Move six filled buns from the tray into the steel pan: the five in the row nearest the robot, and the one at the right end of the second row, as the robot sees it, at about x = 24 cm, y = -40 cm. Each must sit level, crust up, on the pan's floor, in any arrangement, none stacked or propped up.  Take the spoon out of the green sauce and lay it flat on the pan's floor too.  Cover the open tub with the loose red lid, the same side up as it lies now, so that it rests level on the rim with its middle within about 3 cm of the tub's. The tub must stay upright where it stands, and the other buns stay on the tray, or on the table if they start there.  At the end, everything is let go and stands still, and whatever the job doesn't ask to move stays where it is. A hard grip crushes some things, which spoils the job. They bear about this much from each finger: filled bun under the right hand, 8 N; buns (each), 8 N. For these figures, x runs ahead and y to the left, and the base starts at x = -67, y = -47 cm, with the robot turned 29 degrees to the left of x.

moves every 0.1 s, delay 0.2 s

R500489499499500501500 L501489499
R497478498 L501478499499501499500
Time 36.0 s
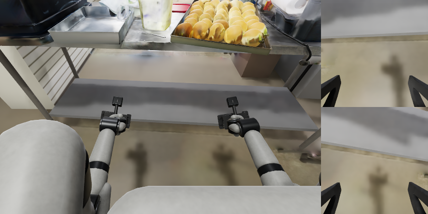C545 R583656384516566573597477500089e571603267 L439657386486567573598520499089e450603270

R496466499499499502500 L502467499499501498500
R496463498498498503500 L502466497498501498500
R498463497498498503500 L504463497498502498500
R498461498498498503500 L503464497498502498500
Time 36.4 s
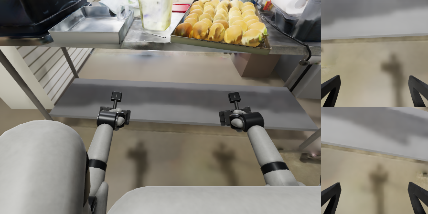C545 R582648383515568572597478501089e572603267 L440648386488569572598520498089e448603269

R497460499498498503500 L500463497498501498500
R496459499499498502500e503496507 L500461499498501498500
R496460499499499502500e502495508 L501459500499501498500
R496461498498499503500 L502459500499501498500
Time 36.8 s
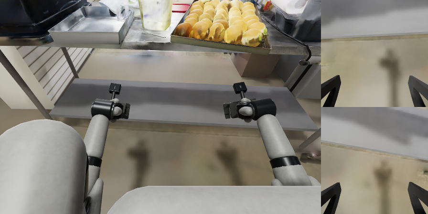C545 R582634381511571569598482504089e576601267 L442636383491572568598517495089e446601269

R496460499499499503500 L502461498499501497500
R496458499499498503500 L502461499499501497500
R496460498498498503500 L501460499499501498500
R497459498499498502500 L502459499499502498500
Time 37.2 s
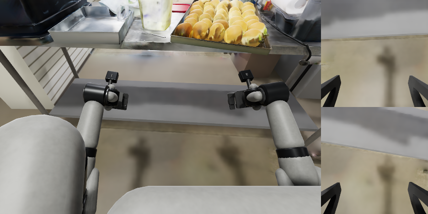C545 R582620380508574567599485505089e578598271 L443621382494575566599513493089e443599273

R496458499499498502500 L502458499499502498500
R495459498499498503500 L502459499
R496459499499499503500 L503459499499501498500
R501458498498500501500 L500459498499501499500
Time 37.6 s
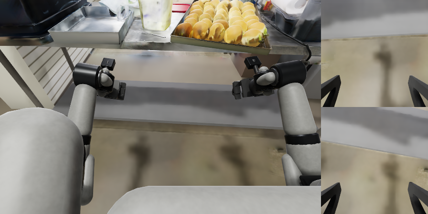C545 R580605379503576565599489508089e581593277 L444607380498577564599510491089e441594278

R502461497497499501500 L496460498498500499500
R503459497499497501500 L496459498500502498500
R501470497498501500500 L498470498498499499500
R501471498499500500500 L499470498499501499500
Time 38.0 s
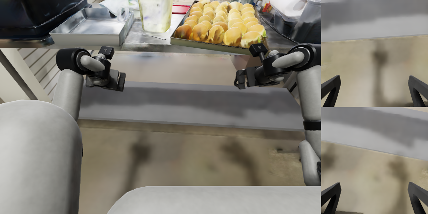C546 R583593376498577564599493511089e592584278 L450596377503577564599507487089e440587279

R498480497497501500500 L501478498497499500500
R497474496496500501500 L502472497497499500500
R498468496498498502500 L501466498499502498500
R497475496497501501500 L502473497497499499500
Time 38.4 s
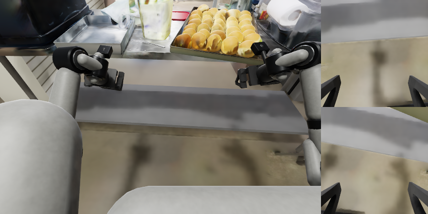C546 R585593374498577563599494511089e594584276 L451595375504577563599506487089e440586277

R499472497498499500500 L500472498498501499500
R498480496497501500500 L500478498497498500500
R499475496498499501500 L501474497498501499500
R499481496497501500500 L501480497497499499500
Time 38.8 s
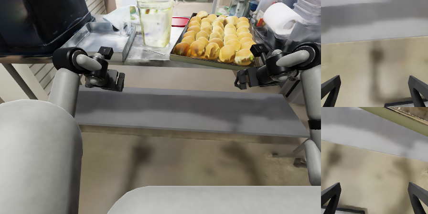C546 R582594376494579562599496514089e593584279 L450597377506578562599504486089e438586279

R497475496496500501500 L503474496497499499500
R497468495496498502500 L502469496498503498500
R497475496497498501500 L502474496497501499500
R500470497497498499500 L501471496497500500500
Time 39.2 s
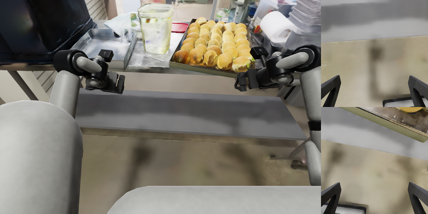C546 R587597376493580559599499514089e598583279 L455599377507580560599502485089e442587280

R499466495497493499500 L505466495497504500500
R500458495497489498500 L508460493496509501500
R502453496498487498500 L507458491496512502500
R501454496499485498500 L506455492498514503500
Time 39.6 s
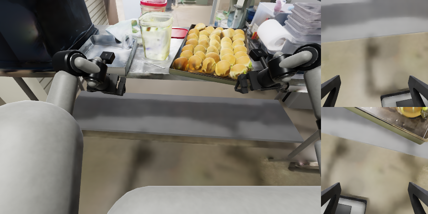C545 R585594370489583555598499520089e602576274 L455597370512582557598500480089e437581274

R503457496499485498500 L505459491498515503500
R502462495498485497500 L507463491498516503500
R503460496498486497500 L507461492499517503500
R506460497498486497500e514425490 L506460493500516503500
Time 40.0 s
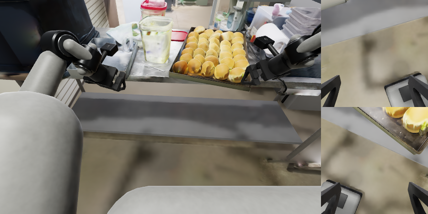C546 R582585367479585549591499541089e612558272 L455590364520585549592501462089e424569273

R507459497499486497500e508430489 L503459493500515504500
R508456496499486496500 L505460493500516503500e486426490
R506455497500486497500 L506459493500516503500e492430488
R502457497499486498500 L502456494501515503500
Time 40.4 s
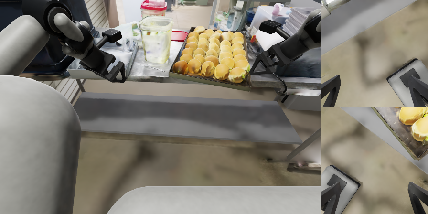C546 R583572365471587540581500559089e617533269 L460578360529587540580500441089e415546272

R502461496498486498500 L503455496501514503500
R501461496499485498500 L506460493499515503500
R501459496499485498500 L507460493500516502500
R502461495498485498500 L507458493500516502500
